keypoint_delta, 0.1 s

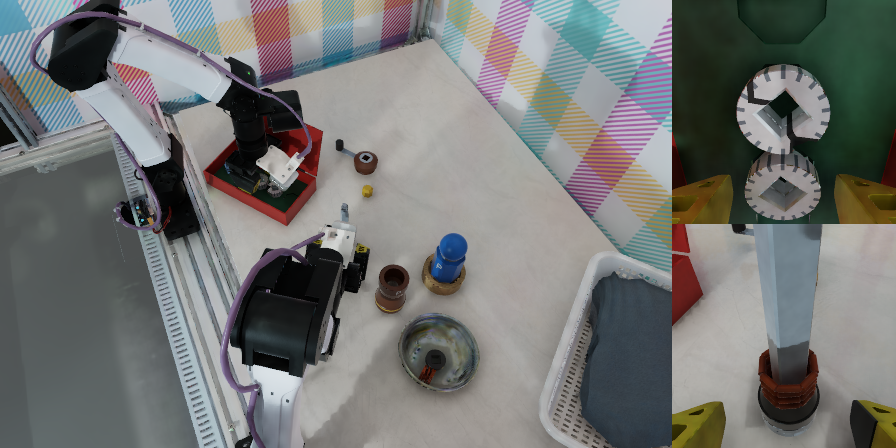R 10 830 504, 20 37 91, 98 0 -22, 59. L -159 834 671, 1 100 0, -52 1 -85, 48. Camera 865, 0 83 56, 100 0 0

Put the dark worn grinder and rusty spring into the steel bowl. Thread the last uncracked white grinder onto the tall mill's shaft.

R501503506505502498496501500 L500500500498500496503500504
